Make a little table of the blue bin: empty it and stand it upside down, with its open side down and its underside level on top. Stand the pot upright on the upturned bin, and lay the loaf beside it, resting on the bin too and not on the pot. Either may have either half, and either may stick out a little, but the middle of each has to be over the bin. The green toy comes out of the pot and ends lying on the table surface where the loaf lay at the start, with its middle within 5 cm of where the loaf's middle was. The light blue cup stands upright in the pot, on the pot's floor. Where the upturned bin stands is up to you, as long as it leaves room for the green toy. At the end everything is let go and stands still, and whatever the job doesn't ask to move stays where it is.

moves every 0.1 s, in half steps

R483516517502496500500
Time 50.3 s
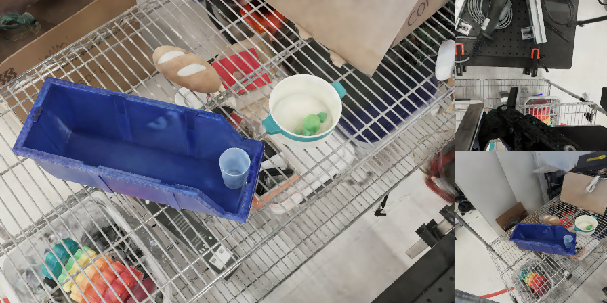C564 R561601287491595470430472434088e636532211

R466530534504492500500
R449546551508488500493
R441556561508484498493
R436560565508482498495
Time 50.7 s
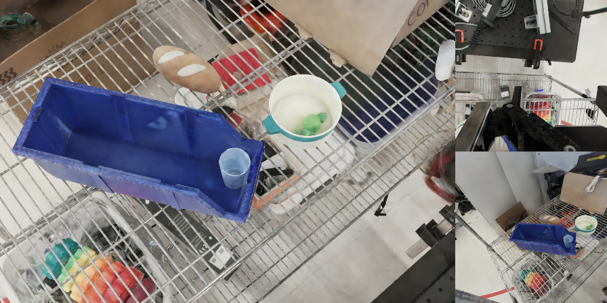C564 R555607293491596472432474431081e632530216

R451542553506486498500
R451538557508484498500
R449536561510484499500
R444542569510482499500
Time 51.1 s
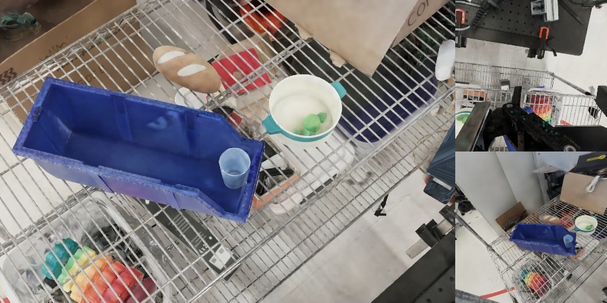C564 R548614300493596474436476427081e626528223

R455532556508486498500
R453538559508484498492
R448540563510484499492
R442544569512482499494
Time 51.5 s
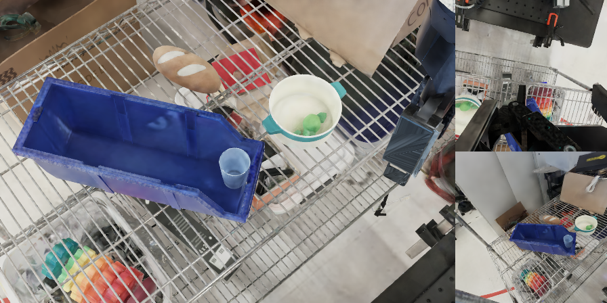C564 R541620307494597477441478423073e619527230

R453534557508484498500
R451538559508484496496
R446540563510484499500
R440546571512482499500
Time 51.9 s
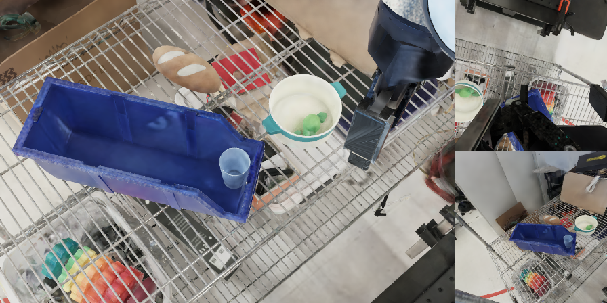C564 R534627314495598480445481419069e612528237

R451536557508484498500
R451538559508484496495
R446540563508484498495
R440546571510482499500
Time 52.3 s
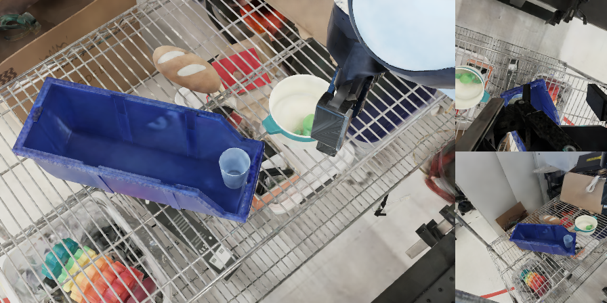C564 R528633320497599483450484415064e605529244

R451538557510486499500
R449540559510484499500
R444542563510484499500
R438546571510482499500
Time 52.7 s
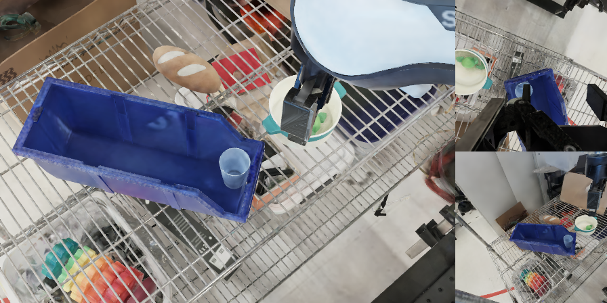C564 R521639327498599487455487412064e597532251

R449536559508486498500
R447542561508484498492
R444544565510484499492
R438548571512482499494
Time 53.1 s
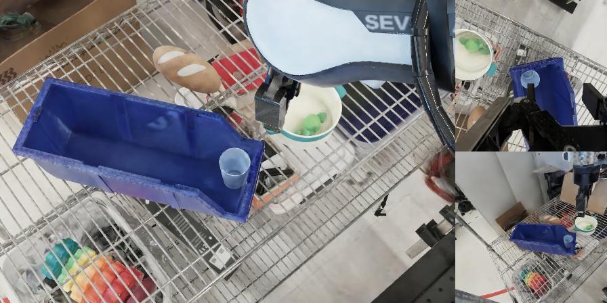C564 R514646334499599490460490409056e590536258

R449538559510484499500
R447540559508484498500
R442542563510484499500
R440544569510484501500
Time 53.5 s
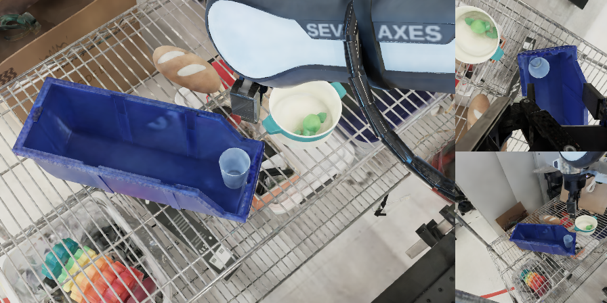C564 R507652341499600493465493407056e584541263

R447538559510486501500
R451536555508486498492
R457532550508486498492
R459526546508488498494
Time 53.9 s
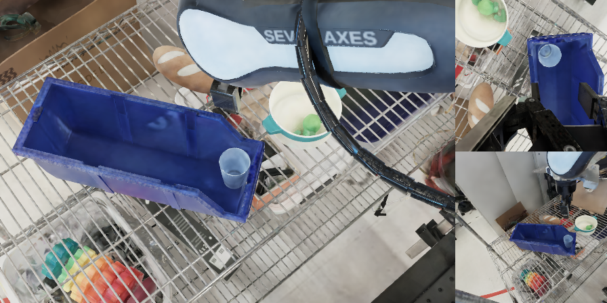C564 R501658347500600495469496405048e578547268

R464522542508488500500
R470518538506490500500
R474514533506490500500
R478510529506492498500
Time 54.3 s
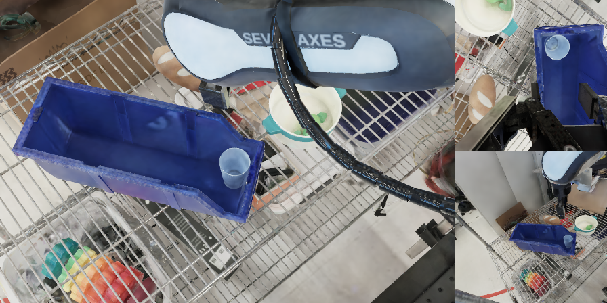C564 R498661351500600497472497404048e575551271

R480510527506492498500
R480510527506492498500
R481510525504492500500
R483508521504492500500
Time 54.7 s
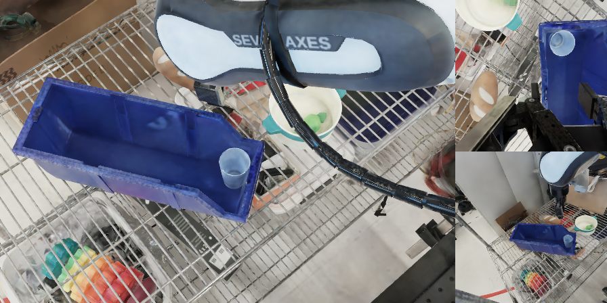C564 R496662353500600498473498404048e574553272

R487504517504494500500
R489502515504494500500
R491500514504494500500
R493498512504494500500
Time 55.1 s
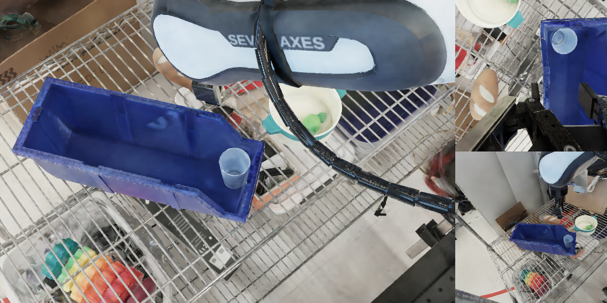C564 R495663353500600498474498403048e573554273

R493498512504494500500
R495500510
R496502506
R498502504
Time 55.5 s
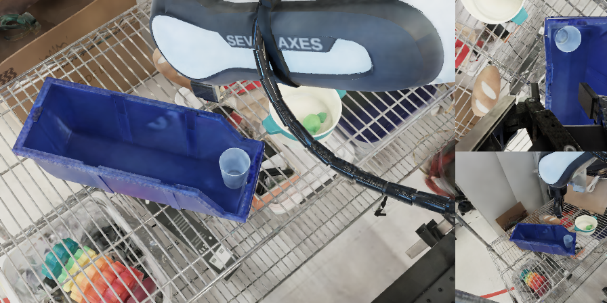C564 R495663355500600500476500403048e573554273

hold
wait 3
R482512503500502502500
R462528508502502506500
R439544513501502510500
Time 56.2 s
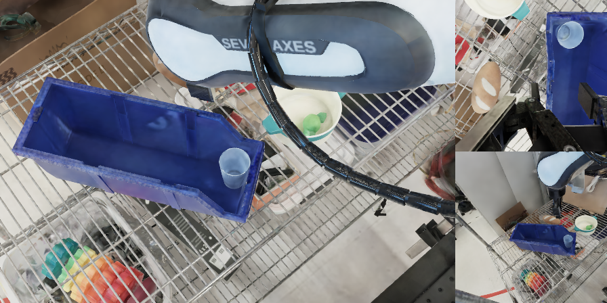C564 R492664356498600501477501403048e572556274

R425558514501504514500
R423558514501504514500
R419562516501506516500
R417562515501508518500
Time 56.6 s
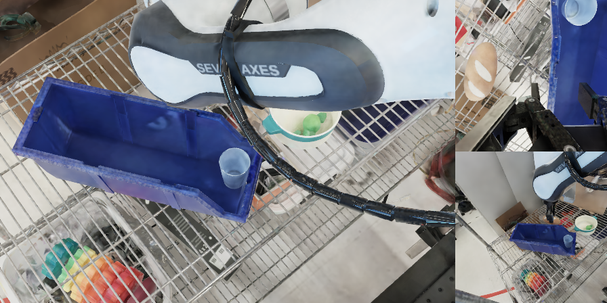C564 R482673358493600504479502402048e567563277

R423558516499508518500
R437558511497508514500
R453556509497508510500
R464550508496508508500
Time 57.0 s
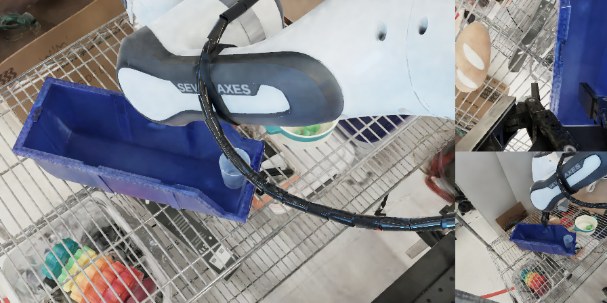C564 R475682359488599505478502402048e564570280

R474534505496508506500
R478526503496508506500
R482522499496508504500
R484520497496508504500
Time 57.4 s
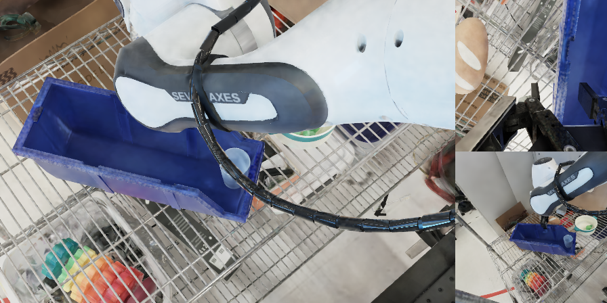C564 R473686360487599505478502402048e562575282

R486520497496508504500
R486520497496508504500
R486520497496508504500
R486520497496508504500
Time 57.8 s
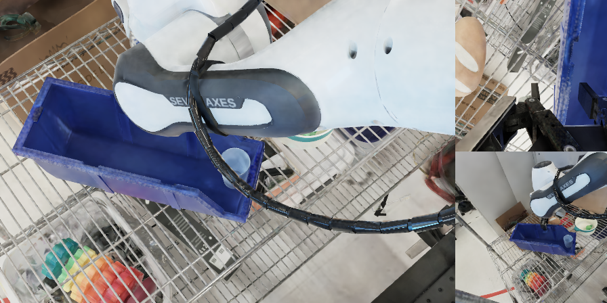C564 R472689361487599504478502402048e561577282

R488516495496508504500
R488510495498508504500
R490506495498508504500
R490502495496508504500
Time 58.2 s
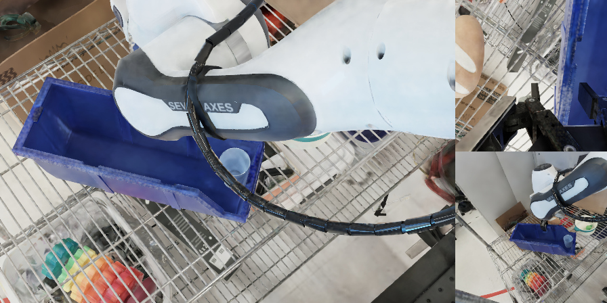C564 R472691361487599505479502402048e561578283

R492500496496510504500
R494500496496510504500
R496500496498508502500
hold
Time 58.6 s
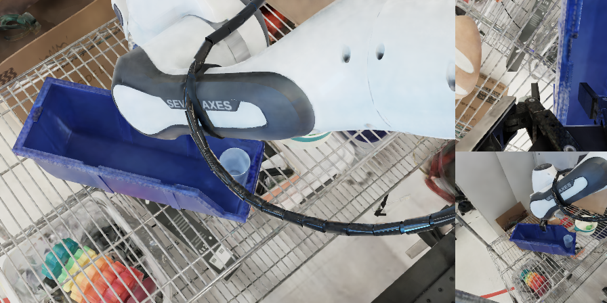C564 R471691360486599504475500403048e561579283

hold
hold
hold
hold
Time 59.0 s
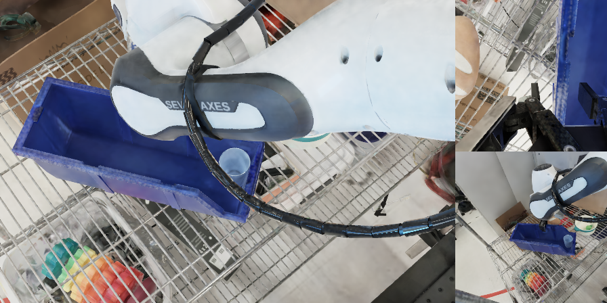C564 R471691360486599504474500403048e560579282

hold
hold
hold
hold
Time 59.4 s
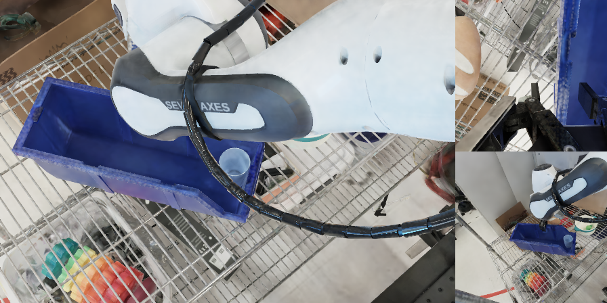C564 R471691360486599504474500403048e560579282

R500500498500498500460
R500500500500500500460
R500500500500500500460
R502500500500500500466
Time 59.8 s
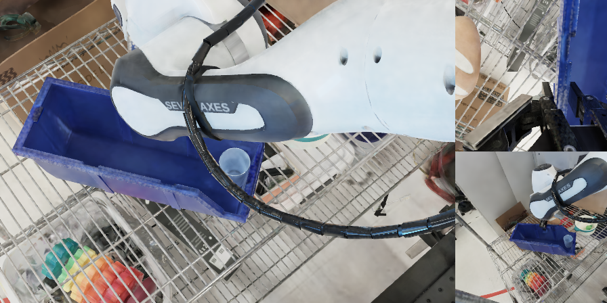C564 R471691360486599504474500403019e560579282

R502500500500500500476
R502500500498500500486
R502500498498498500491
R502500498498498500491
R502500498498498500491
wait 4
R502490498
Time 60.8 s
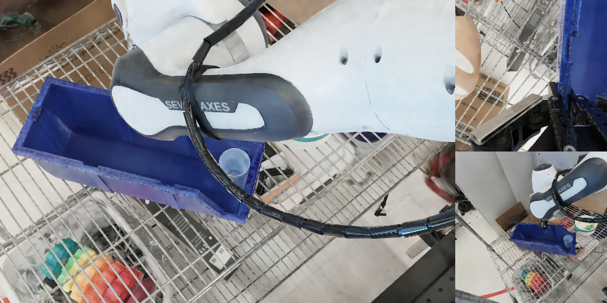C564 R471691360486599504474500403010e560579282

R502480498
R502464498
R502450500
R502452500
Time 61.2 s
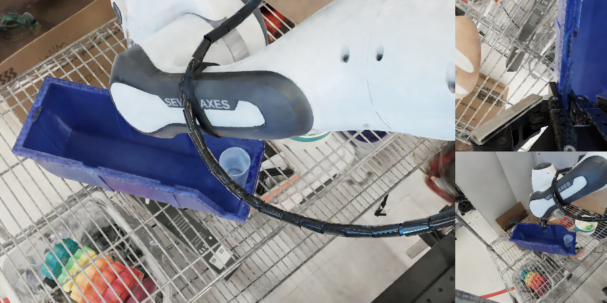C564 R471690360486599503475500403009e560578282

R502454500
R502462498
R502468498
R502472498
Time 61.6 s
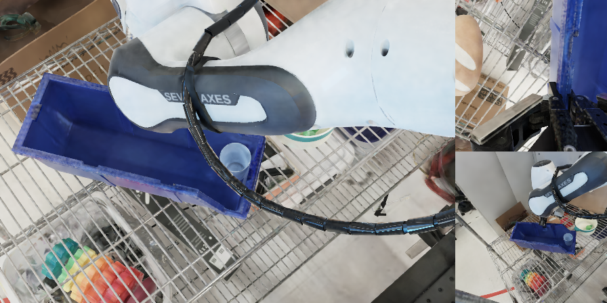C564 R471688360486599503475500403009e561577282

R500472498
R500474498
R500480498
R502488498
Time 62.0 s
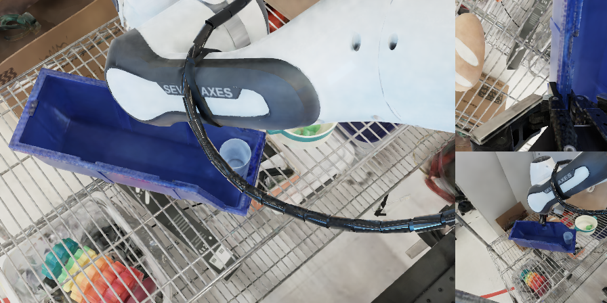C564 R471684360486599503475499403009e561576282

R502498498
R502504496
R502508496
R502506498
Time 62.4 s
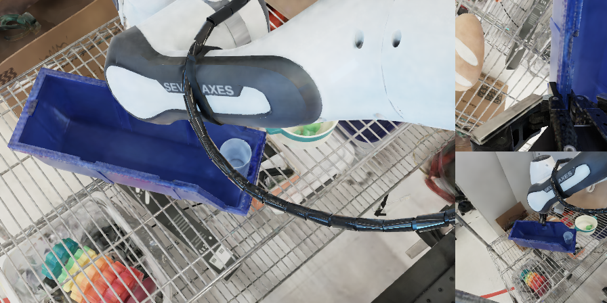C564 R471684360486599503475499403009e561575282

R502504500
hold
hold
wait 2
R481500479502494502491
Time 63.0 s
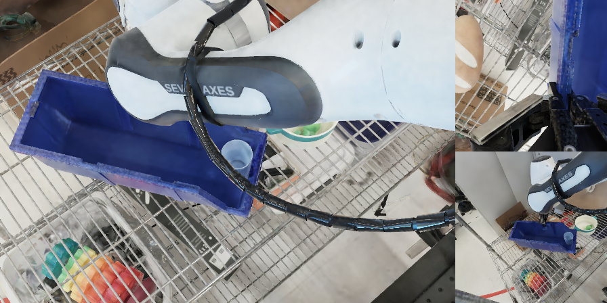C564 R471684360486599502475499403009e561575281

R462500458502486502491
R448500435502478500491
R440498425504474500491
R438498420504474500491
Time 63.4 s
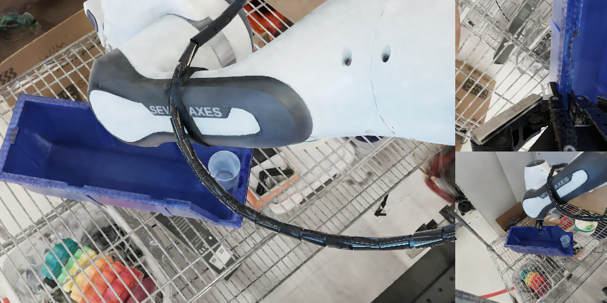C564 R464685351485599500485498401009e560575280

R455498441504480500491
R459498444504480498491
R459500444504480498491
R451500437502476498491
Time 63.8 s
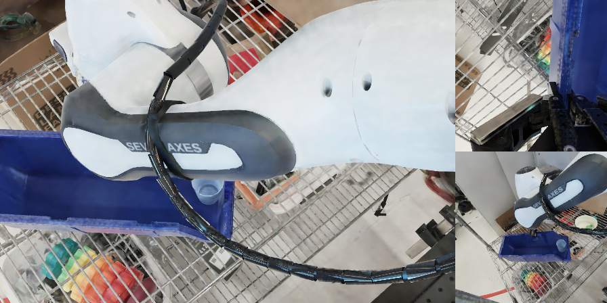C564 R456684341485599499497499400009e557575277

R459500448502482498491
R455500443502480498491
R453502443502478498491
R445502437502476498491
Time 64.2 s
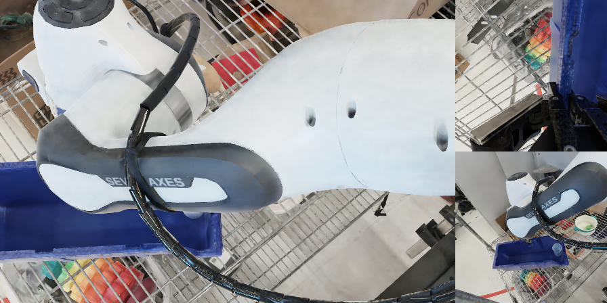C564 R450684331484599498508499400009e555575274

R455502451502480498491
R453506451502480498491
R454510457502482496491
R454514459500482496491
